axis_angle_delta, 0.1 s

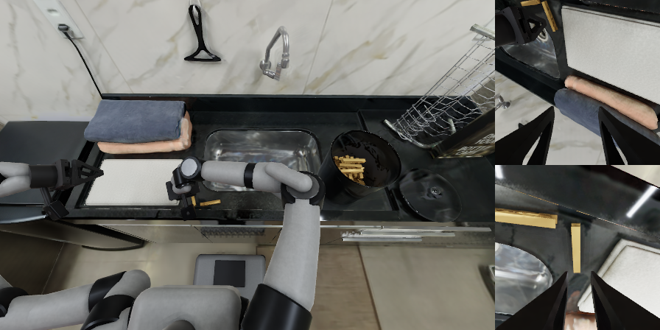R 396 113 58, 19 7 -98, -32 95 0, 25. L 377 341 236, 43 -46 -78, 0 86 -51, 49. Base. Camera 132 -109 749, 48 0 -87, 1 -100 0

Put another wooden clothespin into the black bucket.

right position: -0.1 0.1 -0.5; gripper: 2.6
left position: 0.0 0.0 0.0; rotation: -0.20 -0.41 0.89 0.1; gripper: 5.0
